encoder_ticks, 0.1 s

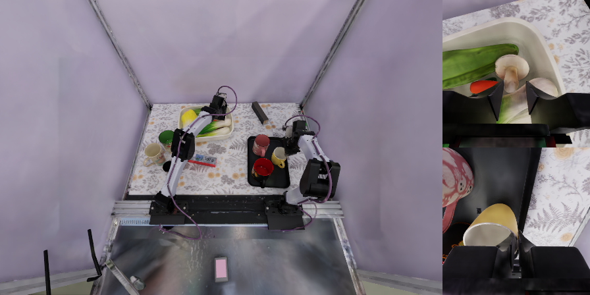R joints -9 86 60 -45 -3 -13, 289 -351 96, 32 0 -95, 8 -100 3, 6. L joints -27 145 131 -30 -8 -9, 580 33 90, 71 -20 -68, -26 -97 1, 41. Camera -181 11 972, 51 1 -86, 1 -100 -1
1946,3029,2725,1530,2019,1899,6,1742,3698,3539,1707,1955,1945,41

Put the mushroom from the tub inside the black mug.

1948,3043,2701,1542,2022,1893,0,1746,3717,3547,1705,1952,1946,41
